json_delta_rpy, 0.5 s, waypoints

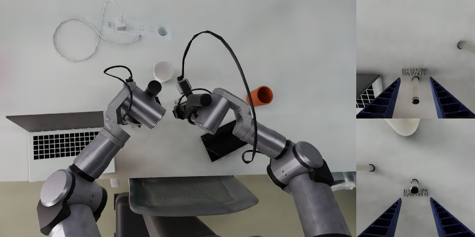R 438 -42 38, 25 11 -96, 41 -91 1, 56. L 390 149 37, 3 1 -100, 14 -99 0, 56. Camera 292 202 912, 11 -25 -96, -3 -97 25

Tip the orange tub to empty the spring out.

{"right": {"position": {"x": -2.9, "y": 0.1, "z": 41.4}, "rotation": {"roll": 0.3, "pitch": -0.3, "yaw": 0.3}, "grip": 0.55}, "left": {"position": {"x": 3.9, "y": 0.5, "z": 41.1}, "rotation": {"roll": -0.1, "pitch": -0.4, "yaw": 0.1}, "grip": 0.55}}
